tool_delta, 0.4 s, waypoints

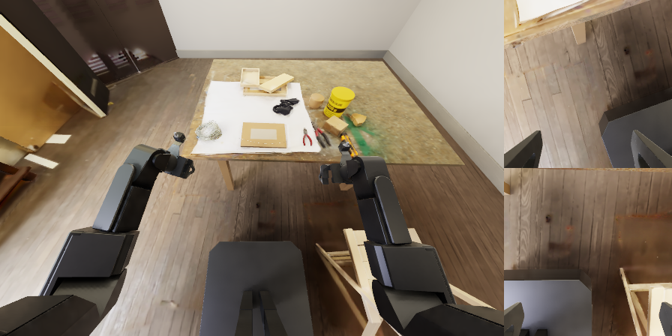R 315 518 259, 0 96 29, 100 0 0, 99. L -254 495 290, 13 93 35, 94 0 -34, 65. Base. Camera 617, 0 86 50, 100 0 0

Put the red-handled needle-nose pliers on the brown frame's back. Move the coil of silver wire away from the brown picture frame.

R501499500500500501500 L500501501500500500501 B520503500
